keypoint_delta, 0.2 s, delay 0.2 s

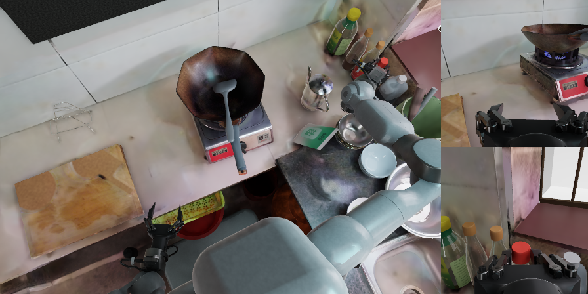R 624 1068 724, 57 41 71, 77 2 -64, 32. L -183 1122 187, 6 37 93, 100 0 -7, 87. Camera 1312, 0 94 33, 100 0 0

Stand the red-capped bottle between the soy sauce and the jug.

R509512507525500480475498521 L500500500504500500495499501
